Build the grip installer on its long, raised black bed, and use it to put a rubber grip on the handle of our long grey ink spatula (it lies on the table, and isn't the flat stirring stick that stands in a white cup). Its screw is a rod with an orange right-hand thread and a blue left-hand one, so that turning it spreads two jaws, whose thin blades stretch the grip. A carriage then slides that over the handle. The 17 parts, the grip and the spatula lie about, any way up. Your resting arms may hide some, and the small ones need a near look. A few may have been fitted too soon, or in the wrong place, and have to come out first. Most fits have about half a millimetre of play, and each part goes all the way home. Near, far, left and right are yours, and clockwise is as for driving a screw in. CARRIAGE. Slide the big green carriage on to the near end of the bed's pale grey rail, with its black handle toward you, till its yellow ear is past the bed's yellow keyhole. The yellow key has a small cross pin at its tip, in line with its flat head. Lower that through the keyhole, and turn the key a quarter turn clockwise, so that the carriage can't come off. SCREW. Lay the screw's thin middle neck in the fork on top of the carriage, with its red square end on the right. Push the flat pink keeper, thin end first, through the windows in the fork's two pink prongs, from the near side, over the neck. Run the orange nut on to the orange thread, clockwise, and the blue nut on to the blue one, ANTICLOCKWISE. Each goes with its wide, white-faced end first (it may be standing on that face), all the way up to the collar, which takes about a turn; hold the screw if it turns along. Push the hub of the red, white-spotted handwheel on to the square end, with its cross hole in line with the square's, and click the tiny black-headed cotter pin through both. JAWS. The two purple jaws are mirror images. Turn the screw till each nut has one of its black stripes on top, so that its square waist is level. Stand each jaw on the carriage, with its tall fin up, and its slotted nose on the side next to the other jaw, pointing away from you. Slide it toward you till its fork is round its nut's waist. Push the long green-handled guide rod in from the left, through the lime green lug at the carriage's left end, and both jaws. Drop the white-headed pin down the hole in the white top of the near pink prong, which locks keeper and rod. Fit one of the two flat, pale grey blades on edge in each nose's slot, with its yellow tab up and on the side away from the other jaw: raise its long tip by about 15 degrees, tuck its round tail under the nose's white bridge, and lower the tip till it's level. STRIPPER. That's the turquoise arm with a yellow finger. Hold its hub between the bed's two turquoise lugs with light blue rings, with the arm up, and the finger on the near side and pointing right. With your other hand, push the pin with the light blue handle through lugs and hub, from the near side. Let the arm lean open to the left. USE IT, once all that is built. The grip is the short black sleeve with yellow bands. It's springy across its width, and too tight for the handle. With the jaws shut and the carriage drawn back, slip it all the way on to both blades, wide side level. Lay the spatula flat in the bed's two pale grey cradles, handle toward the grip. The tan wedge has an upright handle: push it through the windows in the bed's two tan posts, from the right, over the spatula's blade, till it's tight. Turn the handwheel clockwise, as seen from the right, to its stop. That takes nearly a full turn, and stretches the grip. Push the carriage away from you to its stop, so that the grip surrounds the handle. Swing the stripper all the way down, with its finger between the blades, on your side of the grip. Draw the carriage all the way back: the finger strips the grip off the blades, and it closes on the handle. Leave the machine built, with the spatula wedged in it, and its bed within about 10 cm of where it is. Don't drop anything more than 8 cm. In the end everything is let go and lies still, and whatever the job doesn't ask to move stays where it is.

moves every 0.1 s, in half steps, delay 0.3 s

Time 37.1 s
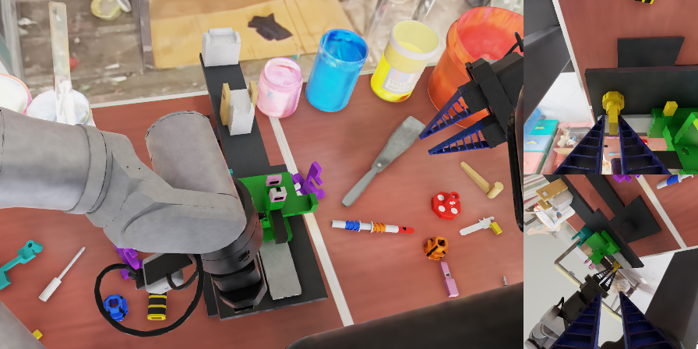C557 R576639352427566480567560456025e655585313 L520673314524597504479501598019e449569288

R520576504542444488500 L486452498
R518578504544444487500 L469430507501488488500
R518578504544446487500 L453418507501474476500
R516578500542444488500 L434404513502460466500
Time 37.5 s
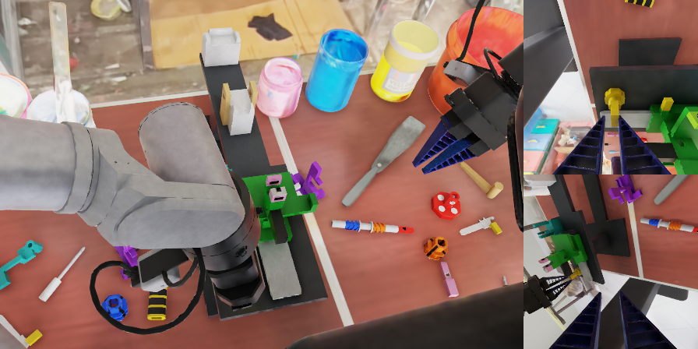C557 R580655353443579477580560506025e650590317 L519668314524597504478502598019e446569283

R518580498542444488500 L428396510499454458500
R518578498542444486500 L426402514498454462500
R518578498542444486500 L430410514500458466500
R516580498542444488500e511532475 L443428510501466472500
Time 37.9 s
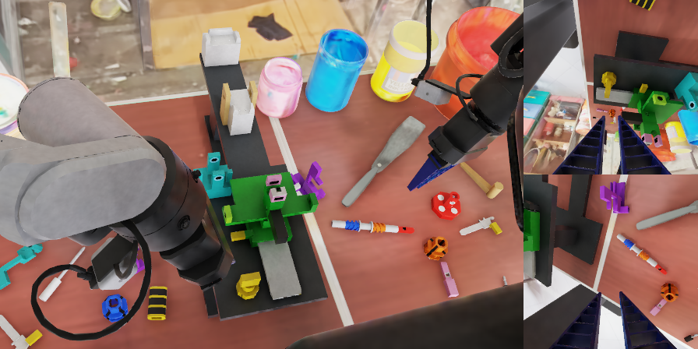C557 R585672355459590486572541556025e648593317 L509650315543590510459509591019e435561264

R519582496542444488500e513534469 L451444509498472478500
R513572495537450490500 L465462504498482486500
R515566496533454490500 L474474503499488492500
R511554495527462491500 L488488499500494496500
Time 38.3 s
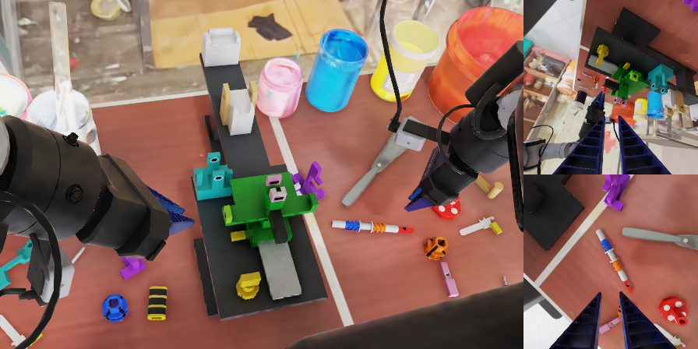C557 R589686357471596500548514587025e650597314 L498633317558578523441521578019e431557242

R509546491523470492500 L494498497
R503532494517478496500
R503524492508486499500
R500510498504494500500
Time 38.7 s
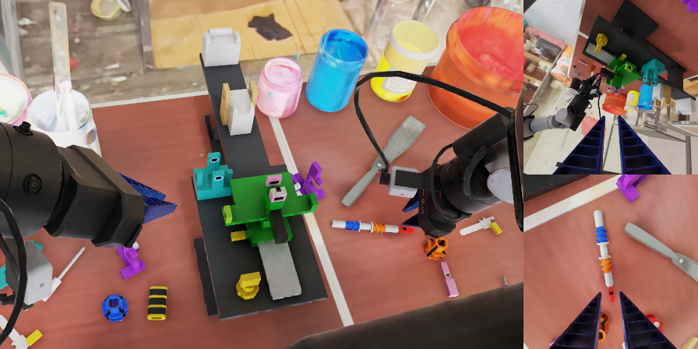C557 R593701358476595519513484598025e652602309 L493627318561574529435526571019e431555236

R502504496
hold
hold
R498516500
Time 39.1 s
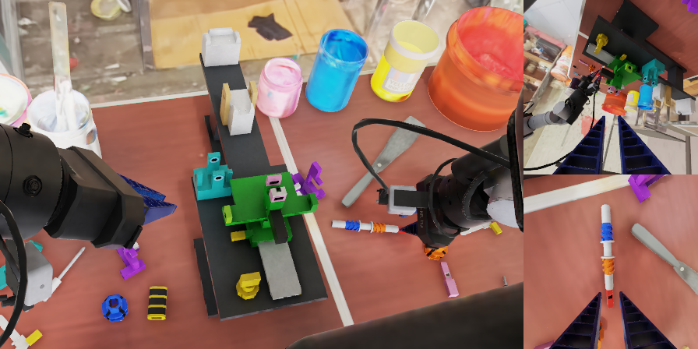C557 R593704357475594522505478597025e653604307 L493627318561574529435526571019e431555236

R494530501500498500500
R492538503
R493536507
R493528507
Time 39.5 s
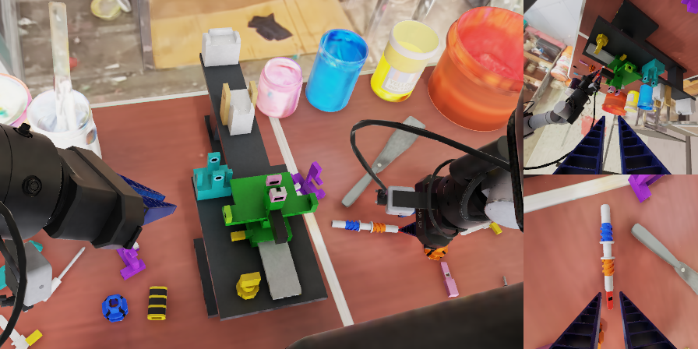C557 R593705358475594523505478597025e653604307 L493627318561574529435526571019e431555236

R495522508
R497516506
R498512504
R500506502
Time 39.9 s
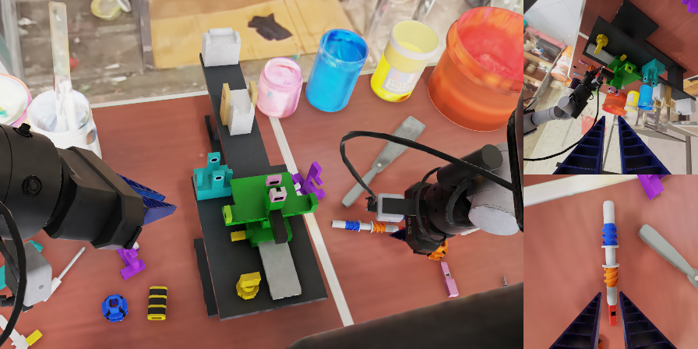C557 R591712358474594522504478598025e649609307 L493627318561574529435526571019e431555236

hold
hold
hold
R500500500500500500475
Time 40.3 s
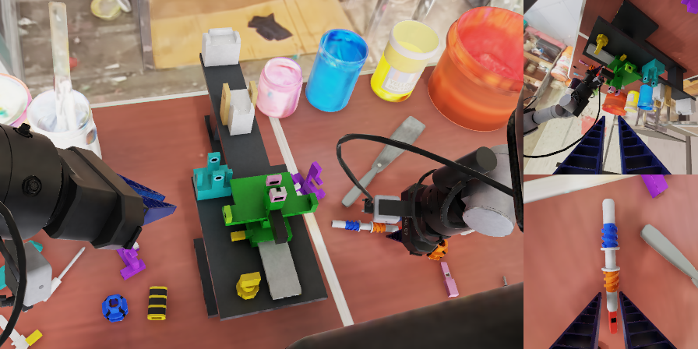C557 R590715359474594522504478598025e648611308 L493627318561574529435526571019e431555236

R500500500500500500475
R500500500500500500488
R500500500500500500488
R500500500500500500488
hold
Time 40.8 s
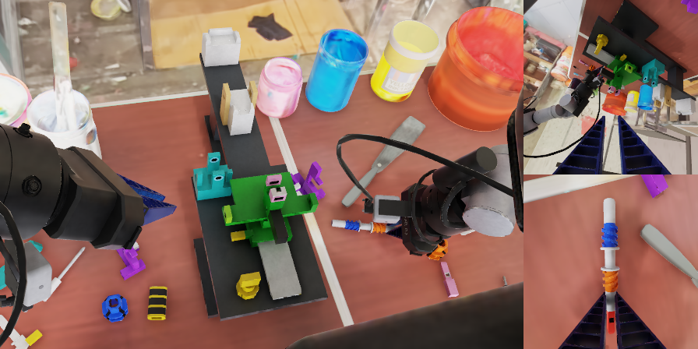C557 R590715359474594522504478598012e648610308 L493627318561574529435526571019e431555236

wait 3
R500478500
R500456502
R490428503500498500490
R480410498500494500490
R468388497498492502490
R465376492498490502490
R460370496500488500490
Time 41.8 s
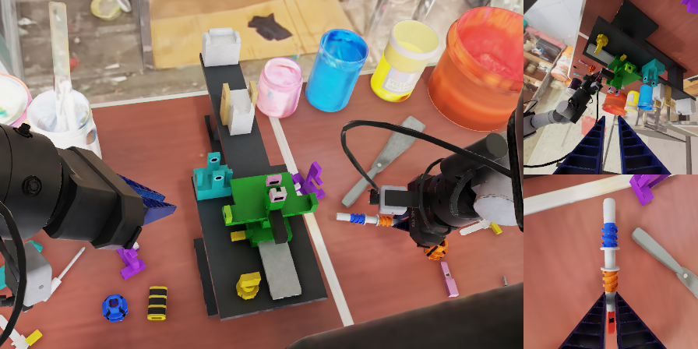C557 R590704359475594521503479598012e651605309 L493627318561574529435526571019e431555236

R460374494498488500490
R460372496498488502490
R462372496498488500490
R445382492500490500490
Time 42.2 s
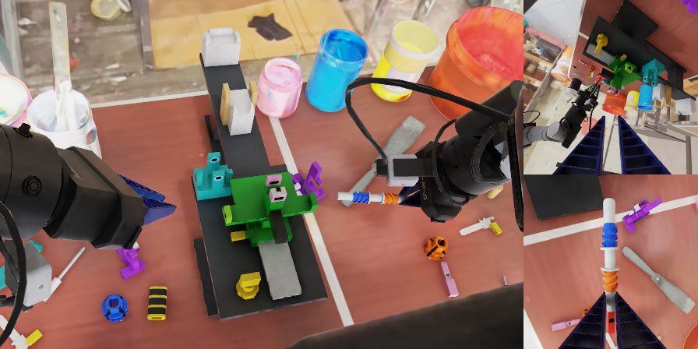C557 R583680357474595517496482598012e653593313 L493627318561574529435526571019e431555236

R427392488500490500490
R400432477498488500490e426518554
R382464475498488500490e403534558
R385488469498490502490
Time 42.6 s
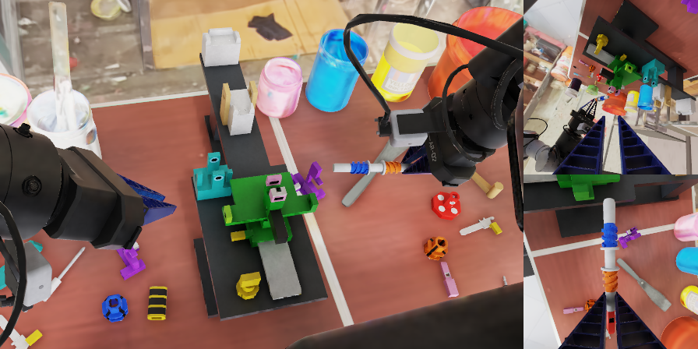C557 R574655354473596513489484598012e648585320 L493627318561574529435526571019e431555236

R398494477498490500490
R420500479498492498490
R433498485498496500490
R455500489
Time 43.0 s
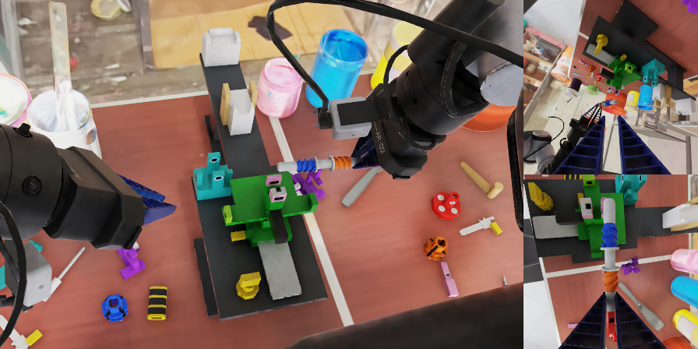C557 R553648350472595509483485597012e632589329 L493627318561574529435526571019e431555236

R470500495500498500490
R488500499e489488505
Re498488504
hold
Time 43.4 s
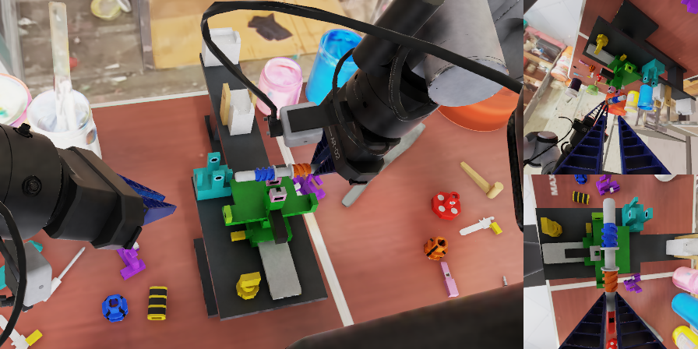C557 R538648346472596506478487597012e618590334 L493627318561574529435526571019e431555236

hold
hold
R500504500
R500508498
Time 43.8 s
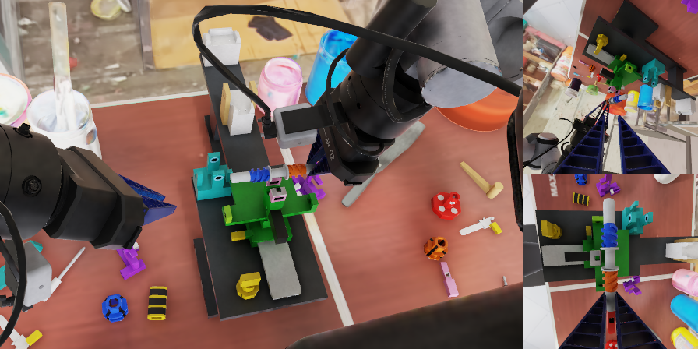C557 R537648345472596507477487597012e617589334 L493627318561574529435526571019e431555236

R502510498500498500490
R502510498
R500510498
R500510496
R500506496
R500504498
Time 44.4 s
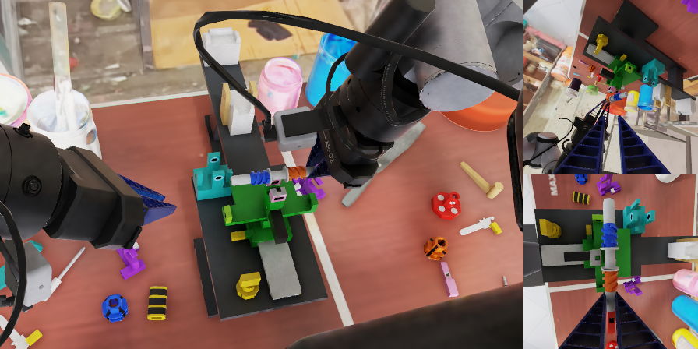C557 R537650345472596506477487596012e617590334 L493627318561574529435526571019e431555236

hold
Re502490502
Re502490502
hold
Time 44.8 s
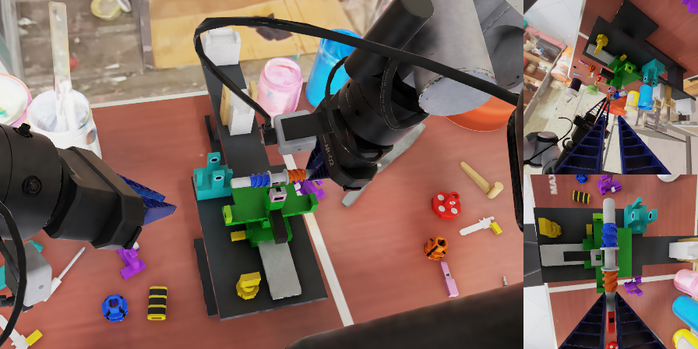C557 R538651345472596506477487596012e617590334 L493627318561574529435526571019e431555236

hold
hold
R500500498
R500502498500498500490
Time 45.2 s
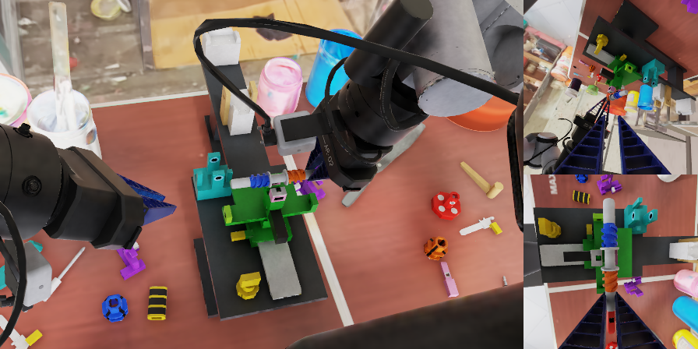C557 R538651345472596506477487596012e617590334 L493627318561574529435526571019e431555236

R500506498
R500508500
R500510500
R500510500
R500510500
R500510500
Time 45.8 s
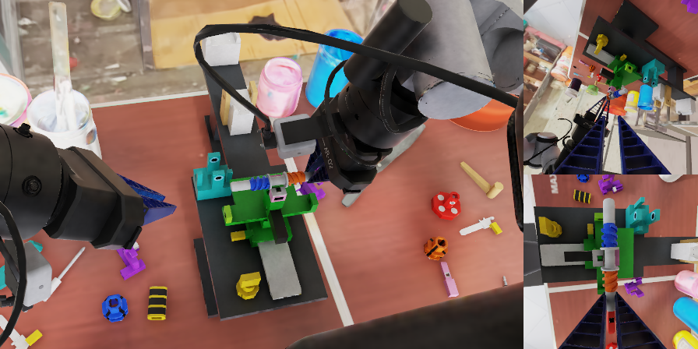C557 R538652345472596506476487596012e618590334 L493627318561574529435526571019e431555236

R500510500
R500512500
R500512500
R500510500
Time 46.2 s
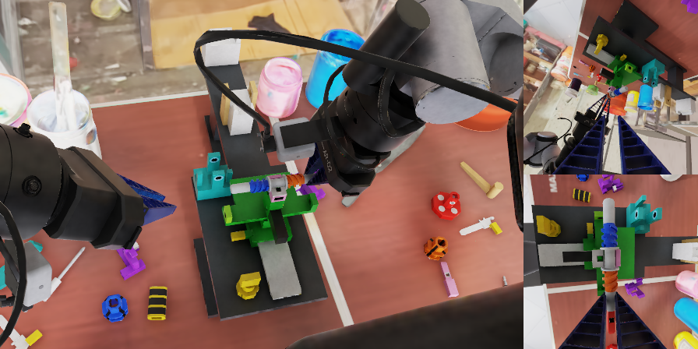C557 R538654345472596506476487596012e618591334 L493627318561574529435526571019e431555236

R500510500
R500512500
R500510500
R500508500
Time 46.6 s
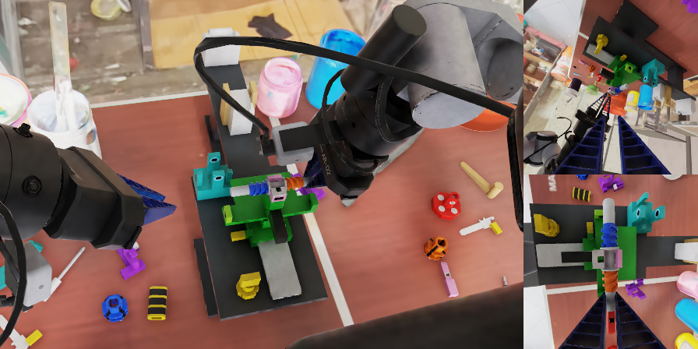C557 R538655345472596506476487596012e618591334 L493627318561574529435526571019e431555236

R500510500
R500508500
hold
hold
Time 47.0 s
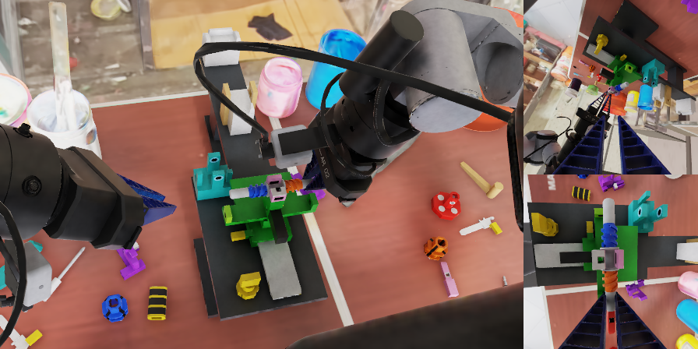C557 R538657345472596506476487596012e618592333 L493627318561574529435526571019e431555236

hold
R500500500500500500514
R500500500500500500510
R500500500500500500507
hold
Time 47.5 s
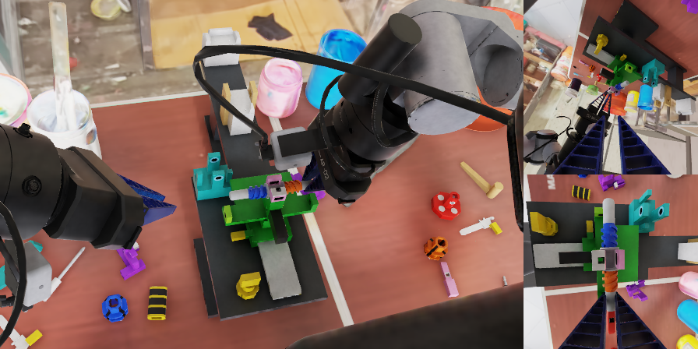C557 R538658345472596506476487596013e618593333 L493627318561574529435526571019e431555236

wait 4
R502492500
R506484499
R510464499
R512450497
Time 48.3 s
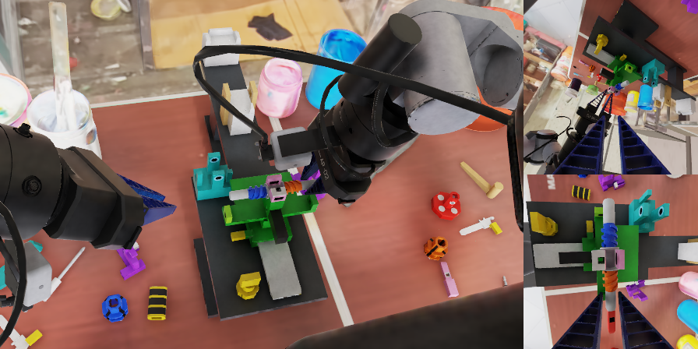C557 R538658345472596506476487596022e618592333 L493627318561574529435526571019e431555236

R546466501498518498500
R580490501494536497500
R611516498490552495500
R623528497489560495500
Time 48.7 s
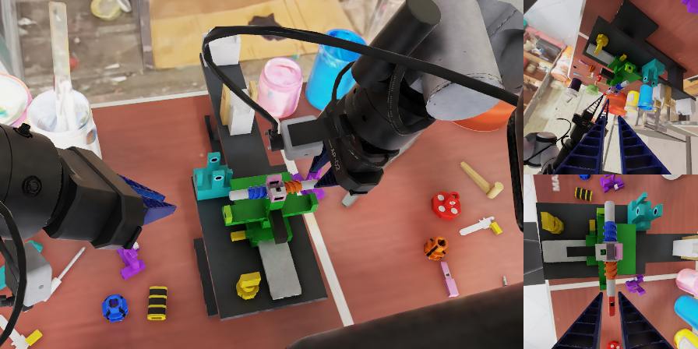C557 R541651344472596506479488597022e622589333 L493627318561574529435526571019e431555236

R622550489489562493500
R615564482489562493500
R609574476489560495500
R609578478489562495500
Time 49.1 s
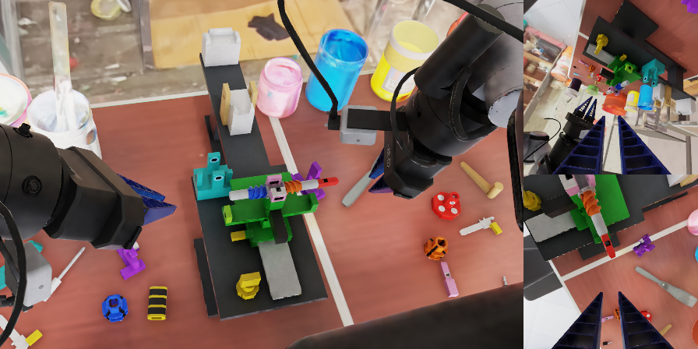C557 R564655345479597510518494598022e637587327 L493627318561574529435526571019e431555236

R608580474487562493500e554512444
R609580476487564493500e548510445
R607580478489564493500
R609580478489564493500
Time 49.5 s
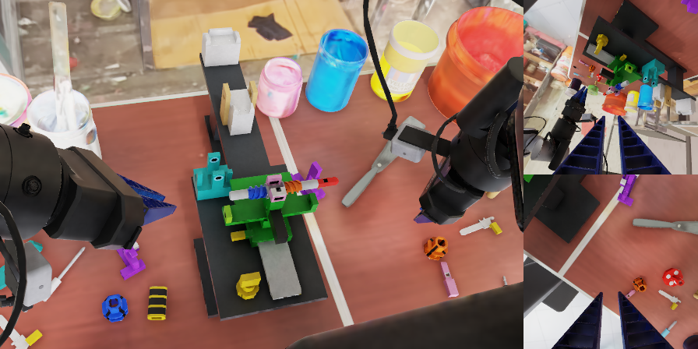C557 R587670341488599509560500580022e652588316 L493627318561574529435526571019e431555236

R586586471489558495500
R566590471491554493500
R537578470492544495500
R527566475492536497500
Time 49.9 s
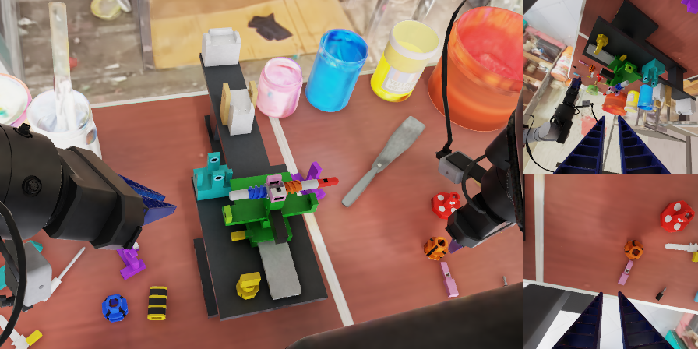C557 R608687336495600505590502544022e659590306 L493627318561574529435526571019e431555236

R516546484494524497500
R513530489496516498500
R505514494500508500500
R502504498
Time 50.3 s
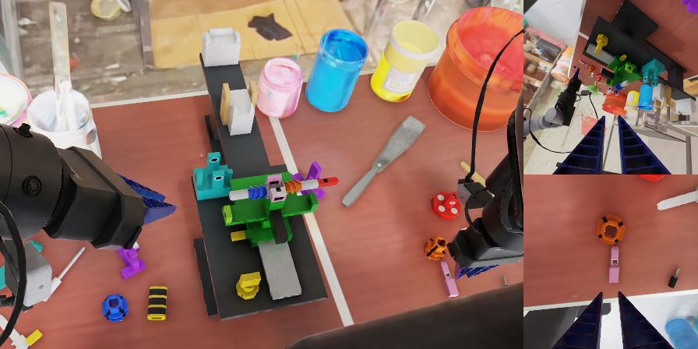C557 R615702331499600500599500515022e660596303 L493627318561574529435526571019e431555236

hold
hold
hold
R498512502500498500516
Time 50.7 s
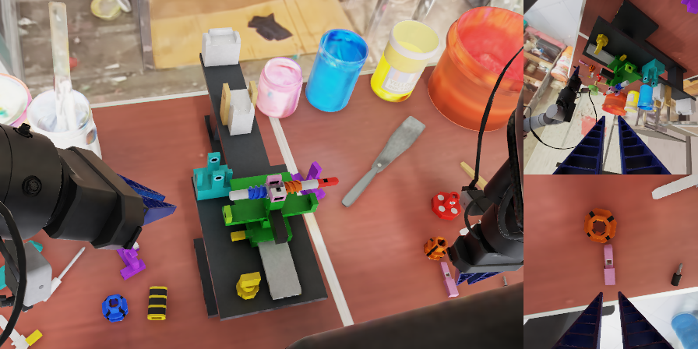C557 R617705330500600500600500510022e659598302 L493627318561574529435526571019e431555236

R499526506502496500516
R500536504500498500510
R502536502
R502530500
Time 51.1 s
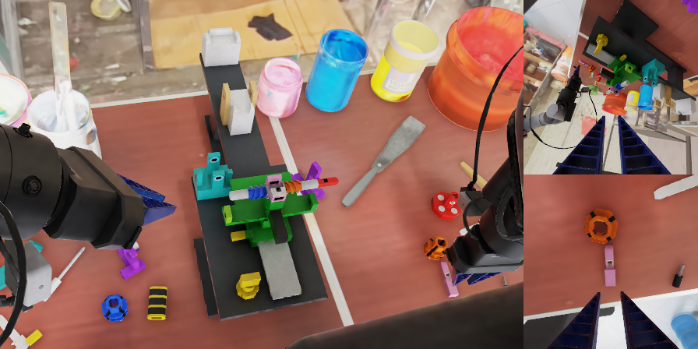C557 R616707331500600500599500511032e659599302 L493627318561574529435526571019e431555236

R502524502
R500516500
R502510500
R502506502
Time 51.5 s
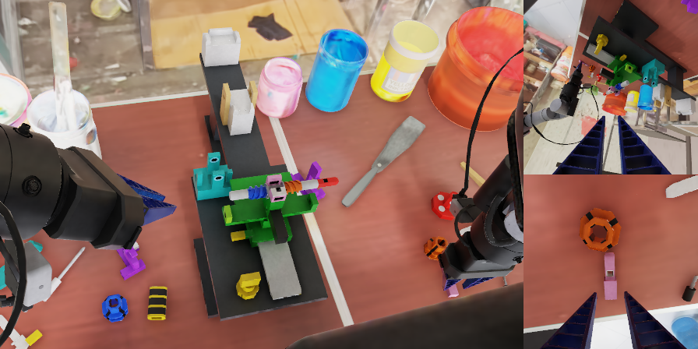C557 R616713331500600500599500511037e657604302 L493627318561574529435526571019e431555236

hold
hold
hold
hold
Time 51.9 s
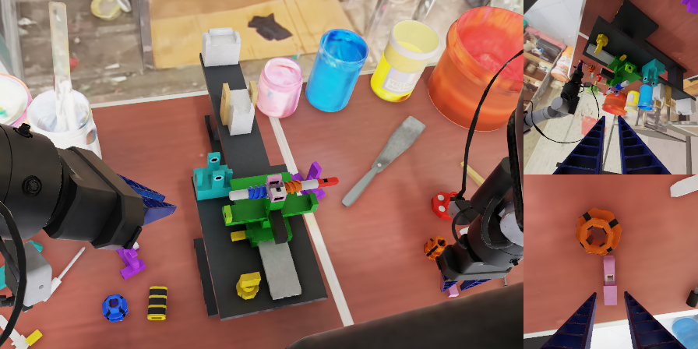C557 R617715331500600500599500511037e656605302 L493627318561574529435526571019e431555236

R500500500500500500462
R500500500500500500462
R500500500500500500477
R500500500500500500485
R500500500500500500485
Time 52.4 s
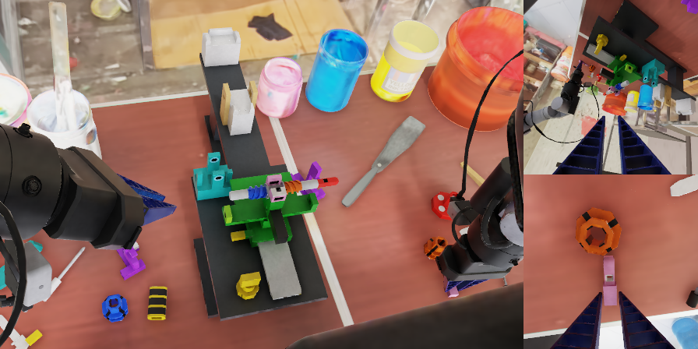C557 R617715331500600500599500511019e656605302 L493627318561574529435526571019e431555236

R500500500500500500485
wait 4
R500478500
R500454500
R472438499
R442432496502498500490
R406428494502494502490
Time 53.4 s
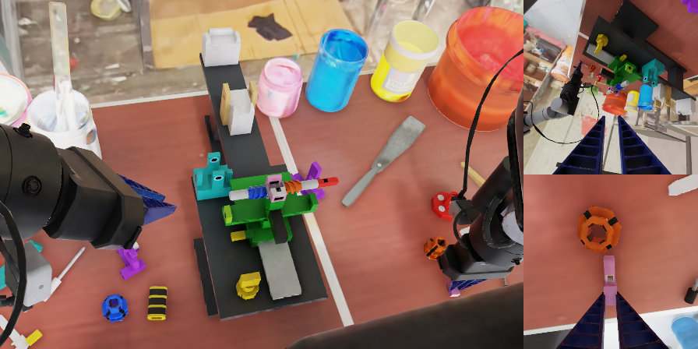C557 R617712331500600500599500511015e656604302 L493627318561574529435526571019e431555236

R390426492500494502490
R376426490502492502490
R380428491502492502490
R380428489500492502490
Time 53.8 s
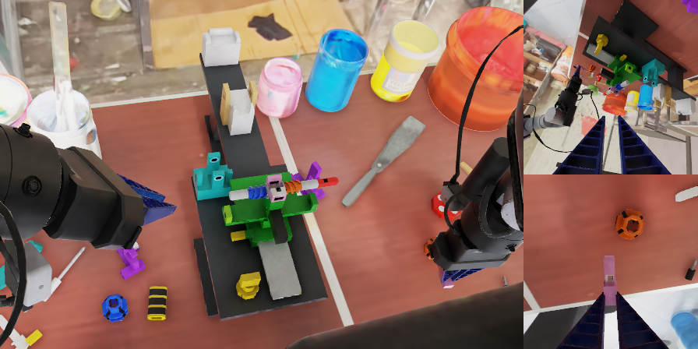C557 R604699329501600500599499512015e654602306 L493627318561574529435526571019e431555236

R382426489
R382426491502494500490
R382428491502492500490
R384430489500494500490
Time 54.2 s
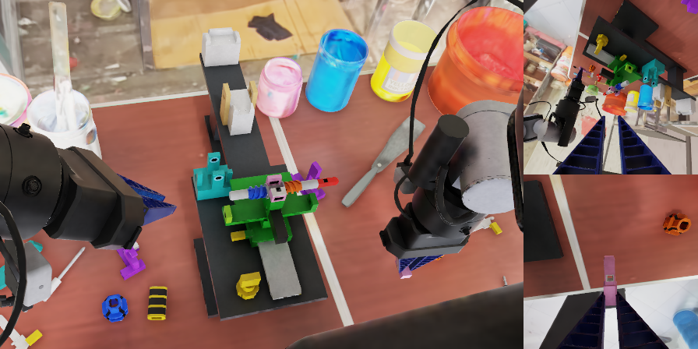C557 R579684327500600499599500515015e640607317 L493627318561574529435526571019e431555236

R384428491500496500490e384454552
R394434492500496500490e394438545
R406440498502494500490
R424454496
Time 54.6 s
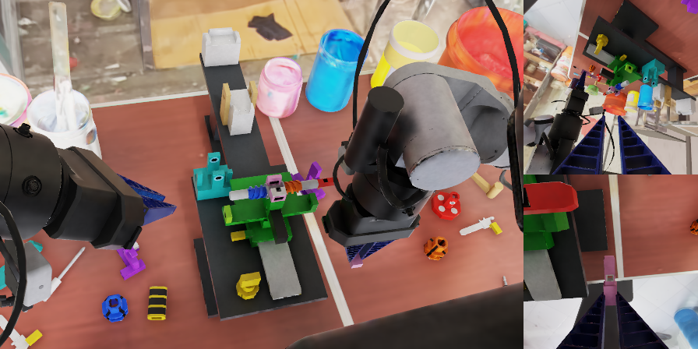C557 R555669324500600499598500519015e617607327 L493627318561574529435526571019e431555236

R438460495
R458472497e460450512
R472480499e476444514
R491490505
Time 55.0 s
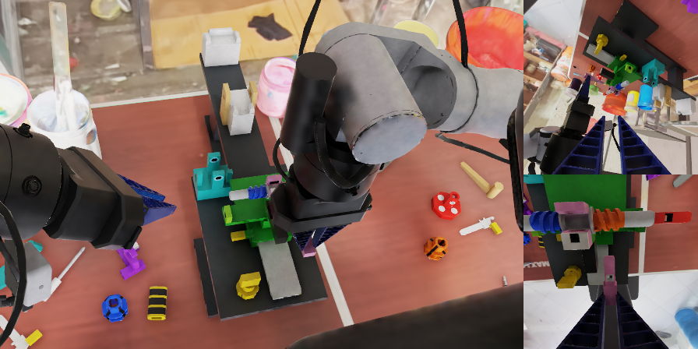C557 R536658322500600499597500522015e598598333 L493627318561574529435526571019e431555236

R498498502
hold
hold
hold
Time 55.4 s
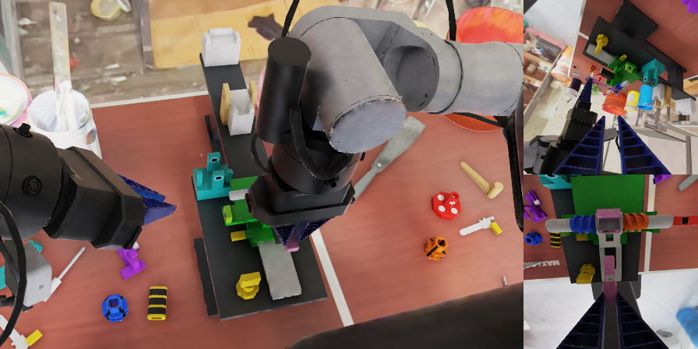C557 R531655322500600500597500522015e592591334 L493627318561574529435526571019e431555236

hold
R499498510500498500490
R498498518
R498498514
R499498508e503462508
R497498508e503454508
R500500516
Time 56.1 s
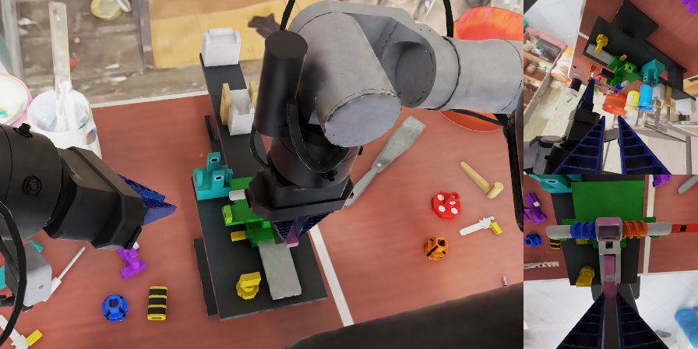C557 R531655323500600499597500523015e592590334 L493627318561574529435526571019e431555236

R499500510
R499500508
R499500508e500476502
R497500512e500472502
